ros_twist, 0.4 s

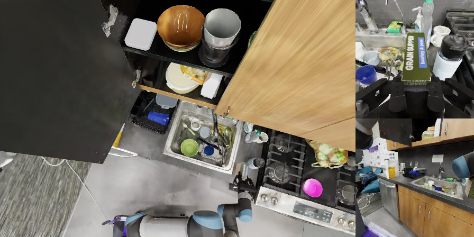R 526 -537 304, 82 -3 -58, -4 -100 0, 32. Camera 444 -122 1686, 26 6 -96, 20 -98 -1

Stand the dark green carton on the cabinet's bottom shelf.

twist: {linear: {x: 0.016, y: 0.072, z: 0.060}, angular: {x: 0.00, y: 0.00, z: 0.00}}
gripper: {position: 0.000}
